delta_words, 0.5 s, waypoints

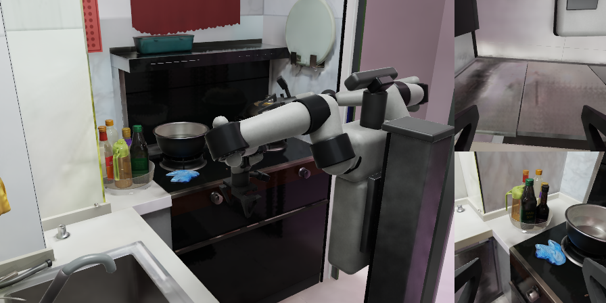R 128 386 1527, -98 18 9, 8 -7 99, 89. L 39 629 1195, -1 100 4, 59 4 -81, 89. Base. Camera 725, 0 34 94, 100 0 0

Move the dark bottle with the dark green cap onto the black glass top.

R right 13 down 43 near 9 tipnear 4 cw 4 tipright 7 L right 0 tipaway 0
